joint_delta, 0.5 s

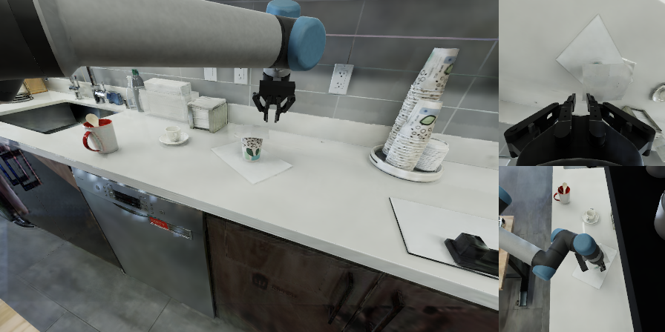R joints -213 -50 53 -106 -75 130, 793 -277 170, 33 10 -94, -31 95 -1, 24. Camera 155 -443 385, 79 30 -53, 37 -93 3

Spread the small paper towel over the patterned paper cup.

R493494454558504493536
